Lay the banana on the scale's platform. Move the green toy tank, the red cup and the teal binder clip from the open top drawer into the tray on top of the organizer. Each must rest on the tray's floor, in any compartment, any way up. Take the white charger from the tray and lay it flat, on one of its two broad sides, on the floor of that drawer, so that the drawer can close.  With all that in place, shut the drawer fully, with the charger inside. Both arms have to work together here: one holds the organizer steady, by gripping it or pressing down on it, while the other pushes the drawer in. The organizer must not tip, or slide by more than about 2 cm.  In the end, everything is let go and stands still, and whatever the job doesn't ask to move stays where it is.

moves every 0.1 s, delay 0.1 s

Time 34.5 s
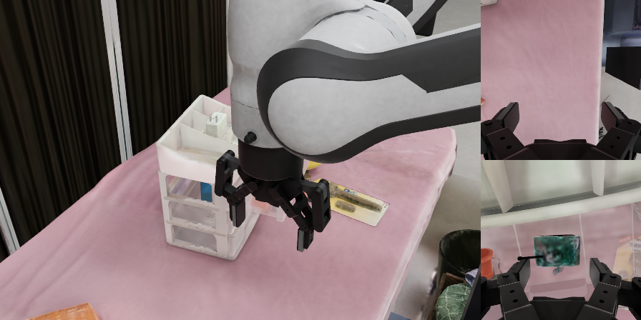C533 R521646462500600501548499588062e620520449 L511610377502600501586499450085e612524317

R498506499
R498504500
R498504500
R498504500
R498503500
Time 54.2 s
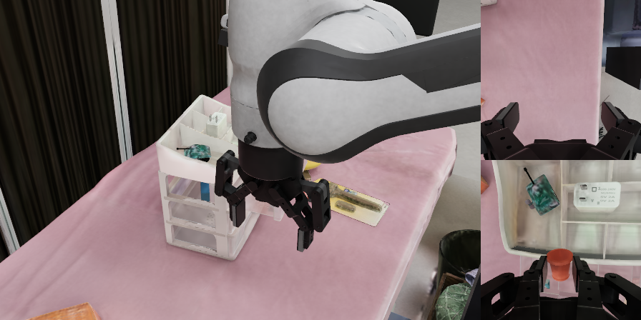C533 R505620465477596486530520593027e627518445 L511610377502600501586499450085e612524317

R491497517519505499490
R492497513514504500490
R493497509508504501490
R494497508505504501490
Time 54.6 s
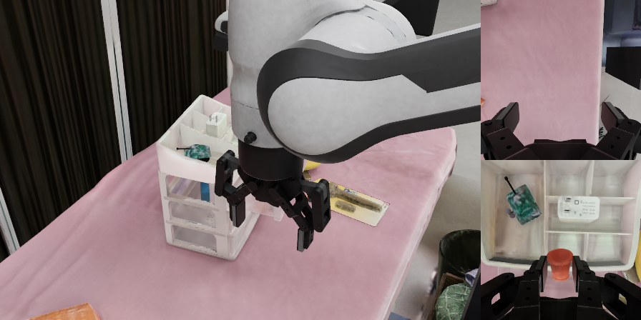C533 R503619469479598504532503595027e627519445 L511610377502600501586499450085e612524317

R495497507503504501490
R496497506502503501490
R495504506502503501490
R494510506502503501490
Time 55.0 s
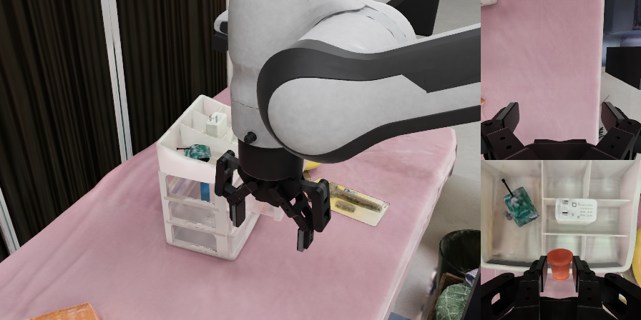C533 R503619469478597506532501595027e626519445 L511610377502600501586499450085e612524317

R495511505502503501490
R495513504
R496513504
R497512503
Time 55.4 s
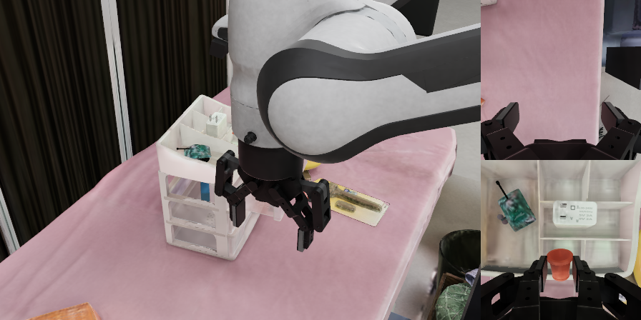C533 R502623470478597507533501594027e624519447 L511610377502600501586499450085e612524317

R497510503
R498509503
R498509503
R498509503
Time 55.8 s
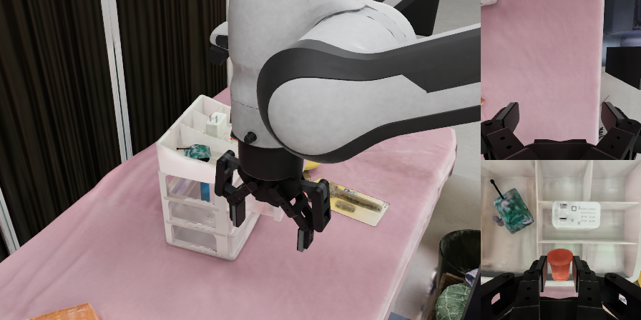C533 R501626470478597507533501594027e622520449 L511610377502600501586499450085e612524317

R498508503
R499505503
R500502502
R500500503
